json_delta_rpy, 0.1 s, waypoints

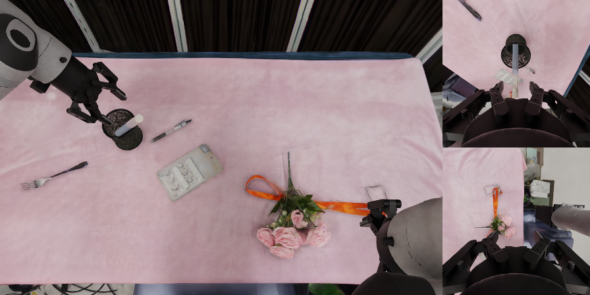R 324 -244 304, -2 -2 -100, -100 -3 2, 85. L 624 285 187, -13 -50 -86, 97 -24 0, 62. Camera 283 -10 846, 36 4 -93, 7 -100 -2

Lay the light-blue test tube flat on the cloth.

{"left": {"position": {"x": 1.0, "y": 0.2, "z": 0.0}, "rotation": {"roll": 0.1, "pitch": 0.0, "yaw": 0.0}}}
